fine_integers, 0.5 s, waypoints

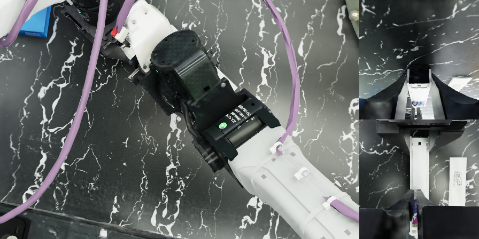R 297 61 55, 39 61 -69, 84 -54 1, 6. L 340 121 15, -7 -10 -99, 84 -54 0, 28. Camera 143 -9 767, 13 3 -99, 22 -98 0
29675,6093,5524,-22711,-12438,-9746,607,34039,12055,1525,26969,14821,-1690,2837

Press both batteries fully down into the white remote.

29260,5349,4555,-22770,-12583,-9509,588,33588,12784,-73,27384,15098,-1717,1822
